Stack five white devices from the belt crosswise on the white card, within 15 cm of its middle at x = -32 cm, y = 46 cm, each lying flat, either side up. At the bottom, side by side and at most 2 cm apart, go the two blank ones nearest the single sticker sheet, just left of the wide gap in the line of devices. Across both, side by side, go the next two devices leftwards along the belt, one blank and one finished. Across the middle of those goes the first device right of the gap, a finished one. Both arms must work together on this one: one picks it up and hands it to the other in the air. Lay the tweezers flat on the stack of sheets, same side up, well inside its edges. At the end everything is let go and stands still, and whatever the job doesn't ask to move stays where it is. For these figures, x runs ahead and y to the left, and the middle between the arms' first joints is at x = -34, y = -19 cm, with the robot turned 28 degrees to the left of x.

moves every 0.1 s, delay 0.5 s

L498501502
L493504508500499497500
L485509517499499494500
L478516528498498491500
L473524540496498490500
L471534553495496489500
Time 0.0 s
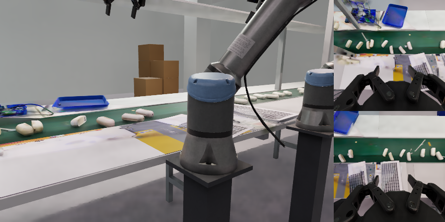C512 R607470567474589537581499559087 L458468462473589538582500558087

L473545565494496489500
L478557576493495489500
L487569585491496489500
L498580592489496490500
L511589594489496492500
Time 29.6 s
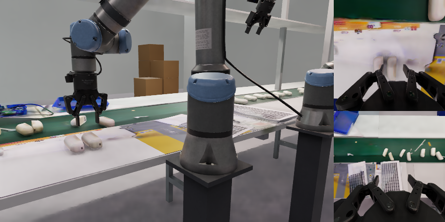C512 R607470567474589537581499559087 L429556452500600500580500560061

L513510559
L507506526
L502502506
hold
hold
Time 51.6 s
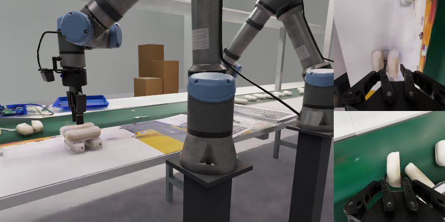C512 R555562612488588545597500526039 L425551439500600500443500582046

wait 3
R496500499500499500490
R486500495499494499490
R471501489498487498490
R456502481497480497490
R443502473496474497490
R433502465496469497490
R426501458496464497490
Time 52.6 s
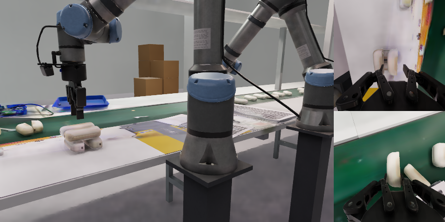C512 R553559611487588545596500527039 L425549439500600500443500582061

R421500450497461498490
R419498443497458498490
R420497437497457499490
R423495433498457500490
R427493430499458502490
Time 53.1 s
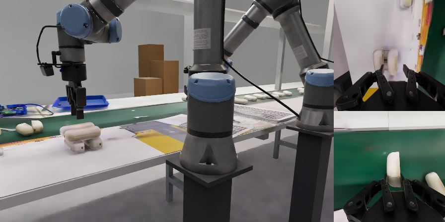C512 R527559598475591532577498564039 L425549439500600500443500582061

R433492428499459504490
R441492430499461504490
R449492434500465505490
R457492441500469505490
R467494451500475505490
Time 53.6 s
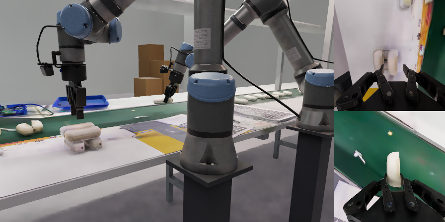C512 R491557570462592507520501598039 L425549439500600500443500582061

R477495463500481503490
R486498477500489502490
R494500490500495501490
R498502497
hold
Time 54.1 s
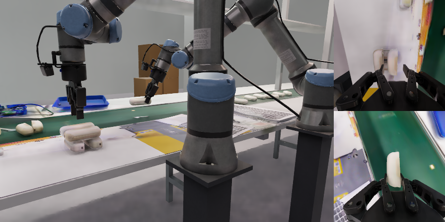C512 R468552542457589484467501594039 L425549439500600500443500582061

hold
hold
L499498512501500500500
L497495545504503497500
L498490591508505494500
